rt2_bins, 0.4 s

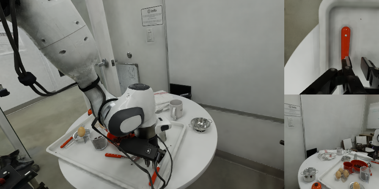R 487 -253 59, -1 -1 -100, -9 100 -1, 21. Camera 133 -518 585, 73 53 -43, 53 -84 -13

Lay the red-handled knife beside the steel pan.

0 120 126 130 128 128 128 147
